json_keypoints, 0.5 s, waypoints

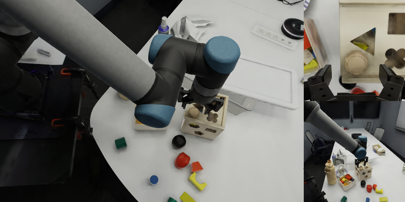R 614 -102 179, 0 1 -100, 94 -35 0, 66. Camera 446 -373 791, 3 45 -89, 100 -7 0
{"arm": {"points": [613.8, -103.2, 298.8, 573.3, -87.3, 179.0, 653.8, -117.4, 178.6]}}

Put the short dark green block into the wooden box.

{"arm": {"points": [442.1, -170.0, 241.1, 417.1, -134.6, 121.1, 467.4, -204.8, 121.0]}}
